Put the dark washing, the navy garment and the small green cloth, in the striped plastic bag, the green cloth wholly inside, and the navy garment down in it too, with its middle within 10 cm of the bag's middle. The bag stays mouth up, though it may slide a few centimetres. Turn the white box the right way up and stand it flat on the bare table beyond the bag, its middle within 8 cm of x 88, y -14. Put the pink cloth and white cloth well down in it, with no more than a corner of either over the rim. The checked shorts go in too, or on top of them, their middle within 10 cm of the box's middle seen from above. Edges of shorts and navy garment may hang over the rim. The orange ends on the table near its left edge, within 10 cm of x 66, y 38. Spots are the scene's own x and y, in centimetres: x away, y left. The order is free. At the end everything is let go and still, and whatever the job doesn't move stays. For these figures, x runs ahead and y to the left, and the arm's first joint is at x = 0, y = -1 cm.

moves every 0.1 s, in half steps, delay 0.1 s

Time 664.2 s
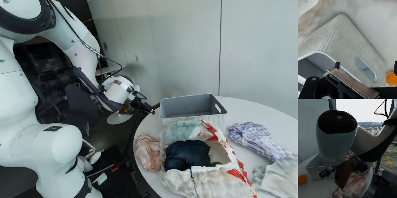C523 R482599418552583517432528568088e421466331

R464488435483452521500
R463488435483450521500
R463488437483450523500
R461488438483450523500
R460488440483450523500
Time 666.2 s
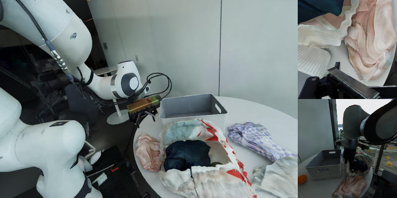C523 R476597388508600502404508474088e427467299

R471496485496480516500
R473496491498486515500
R472498495501492512500
R475498498503494512500
R473498501503496512500
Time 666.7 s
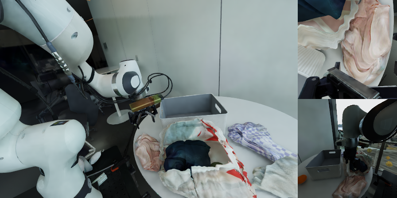C523 R475597386505600499406504466088e428467297

R473498501503496512500
R473498501503498512500
R478496502504498509500
R486496502503498505500
R490498501
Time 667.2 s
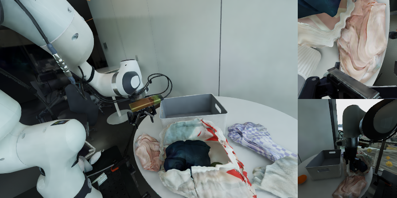C523 R473596386501600499407501464088e429468295

R494502500
R496504499
R497506497
R499504498
hold
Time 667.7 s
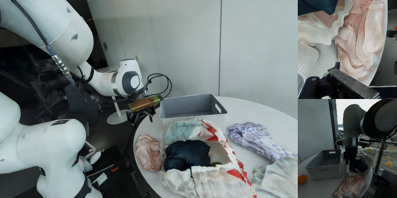C523 R472596386500600500407500464088e430469293

hold
hold
hold
hold
hold
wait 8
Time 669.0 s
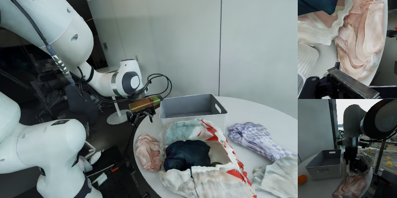C523 R472596386500600501407500464088e430469293

hold
hold
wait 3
R503528510496504499500
R505556519493506498500
R507584527489508497500
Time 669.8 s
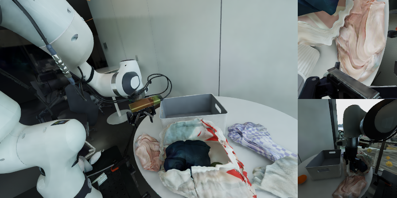C523 R473597386501600501407501464088e430468296

R506572523489506497500
R512578524486506495500
R521578526486506493500
R528582530486506493500
R539588523487502489500
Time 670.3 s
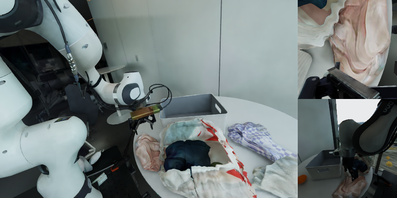C523 R470611390497600497405497470088e427466320

R548594517488498487500
R544582509488494487500
R542578503491494490500
R537564509495496495500
R533550516
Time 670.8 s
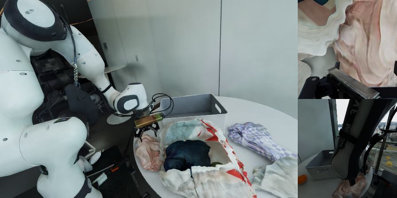C523 R473627391502600491404500471088e415472351

R528540520
R520532522
R514528521
R509520520
R509516518
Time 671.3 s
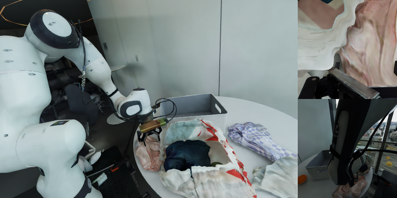C523 R477635391503599490404500471088e417478361

R508514516
R506516517
R506516515
R506514515
R506508517504498499460
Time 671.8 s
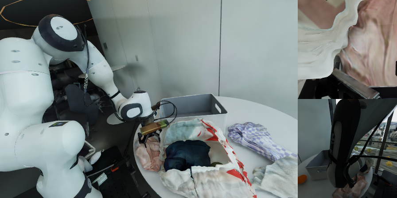C523 R477639391503599490404499471088e418481364

R506502517504498499460
R505498517504498499460
R504500514504498501460
R498504507502498501460
R498504507501498502460
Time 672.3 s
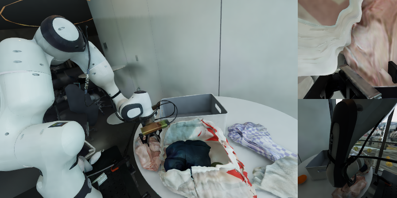C523 R478639393503600491404501471062e419481365

R498504507501498502460
R498504507501498502460
R498504507
R498504507
R498504507
R496504507
R496504507
R498504507
R498504507
R496504507
R496504507
R496504507
R496504507
R496504507
R487478507502498501490
R479452507505498503490
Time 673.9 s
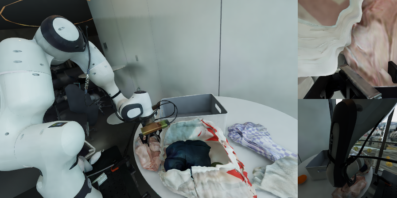C523 R478639393503600491404501471062e418481364

R471422508507498502490
R461398508510500506490
R454370508513502509490
R452354506514502513490
R452340504514502515490
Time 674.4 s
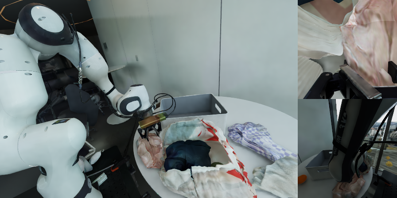C523 R480626393508599492405505469062e416474353

R449336503517504518490e616448185
R455330503518508520490e608478193
R466364505519508518490e581496256
R484354508520512513490
R500352506513518509490
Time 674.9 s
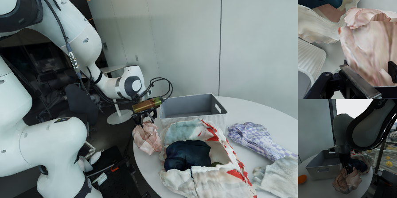C523 R476602394504600496405502470062e427465316

R510342508505524505490
R521332509503528503490
R529330509501530502490
R521376503499522502490
R510424497499514502490
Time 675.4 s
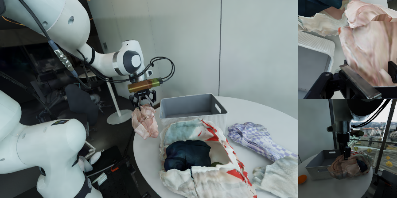C523 R480576396502600501401502484062e429468296

R497466495497506503490
R490488492497504503490e496500499
R490492494497502503490
R490492494497502505490
R493494496
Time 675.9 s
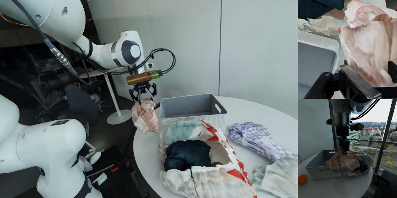C523 R481570396502600501401502488062e428468293

R496494499
R498494501
R501496502
hold
hold
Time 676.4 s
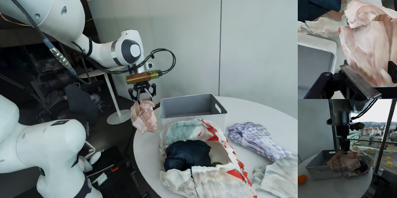C523 R480569396500600500401500489062e428468293

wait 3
R523498510500516500490
R546498519500532500490
R571498527498546499490
R585500532497552497490
R593502538497556497490
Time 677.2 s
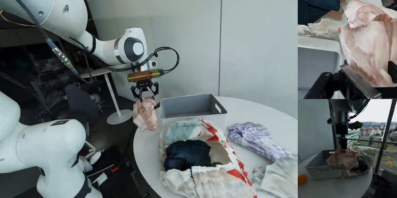C523 R484567397498600501400498503062e427467297

R594504542497556495490
R596506543497558495490
R598506545496558493490
R600506544496558493490
R602504542496558493490
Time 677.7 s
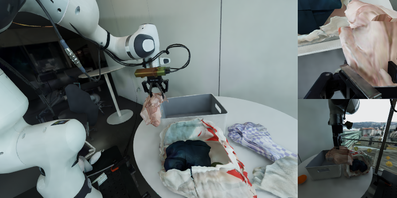C523 R498567403496600502407496536062e426465314

R604504541496558491490
R605502537494558491490
R606502534492558492490
R605502529492558494490
R606504526490560494490e512548627
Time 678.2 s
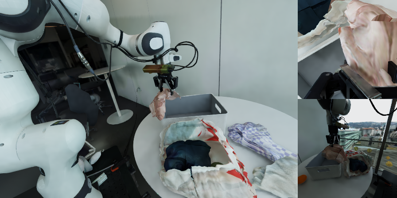C523 R512566411497600504424495565062e424468335

R605504524490560494490
R604504525491560496490
R602502525491560496490
R600502526491558498490
R600504528493558498490
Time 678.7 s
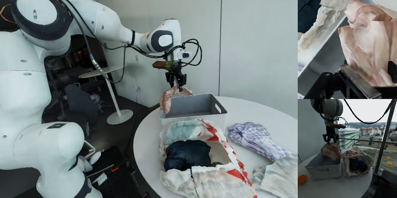C523 R527565417499600503451497587062e428475352

R600510526493558498490
R597518524493560498490
R590532520493558498490
R586544519493556498490
R571568512493540498490
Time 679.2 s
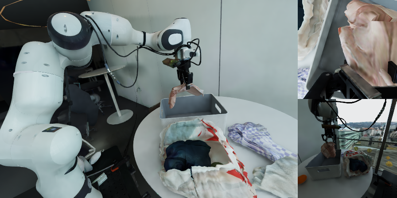C523 R541567422499600503483497598062e436486364

R560584509493526498490
R544570501493516498490
R534574497495512495490
R530578496497508495490
R528588497498508494490
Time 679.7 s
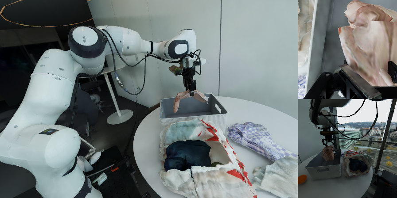C523 R546580425497600500494500600062e441496370

R525572493498508494490
R524578488500506494490
R521584486500506494490e514518505
R519594485501506496490
R518576483501506496490
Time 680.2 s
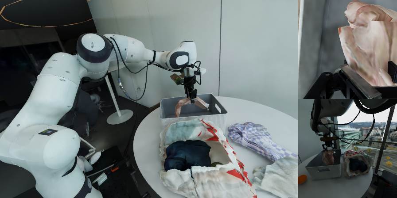C523 R547593426498600500495500600062e443501374

R518580481501506496490
R518584483500504494490
R516594483500504494490
R516578483500502494490
R518578481
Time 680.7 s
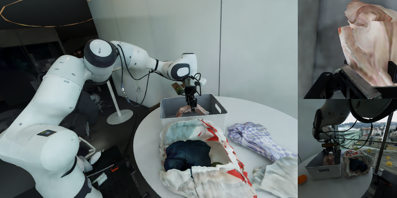C523 R548608426498600500496500600062e446506376

R518572481
R518566481
R518562481
R518548481
R518540483
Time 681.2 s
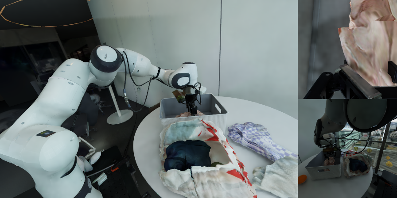C523 R548620426498600500496500600062e447511378

R518534483
R519530485
R518530483
R519530485
R521530484
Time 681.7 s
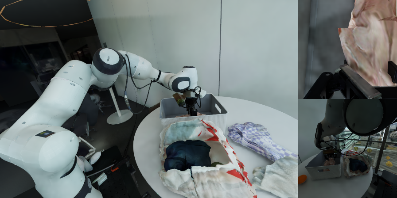C523 R547625426498600500497500600062e448513379

R521530484
R521524484501502496526
R521518484501502496526
R521512486501502496526
R521508486500502494519
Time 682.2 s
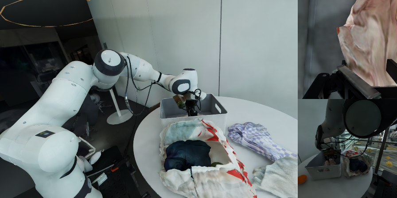C523 R547628426498600500497500600073e448515379

R521508486500500494510
R521510486
R517510485
R509508487
R504504493
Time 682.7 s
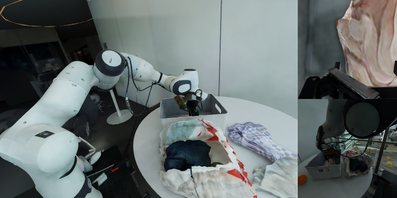C523 R550629425500600501497499600087e449515379

hold
R496498499
R496498499
R496498499
R497498497
R497498497
R497498497
R497498497
R497498497
R497496497
R498496499
R499496498
R499496498
R499496498
R499496498
hold
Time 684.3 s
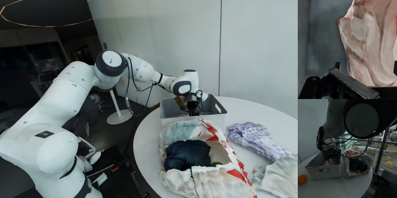C523 R550629424500600500497500600087e449515379

hold
hold
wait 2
R500454500
R500408500
R498366501
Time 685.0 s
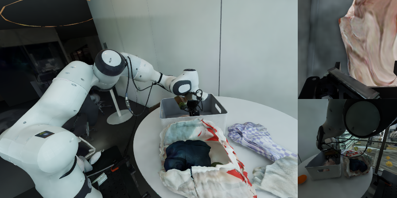C523 R551627424502600500496500600087e449513378

R490342501
R486338495502504506500
R485344491500504506500
R494368477500504506500
R503388464500504506500
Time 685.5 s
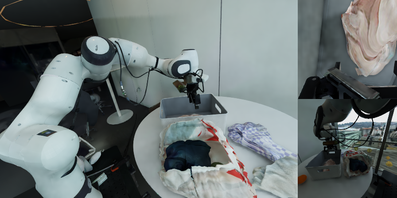C523 R552599423502600500496500600087e445502374

R517420448499500504500
R529444435
R526466442499496504500e523482469
R531484436499494504500e527488470
R532492434502492506500
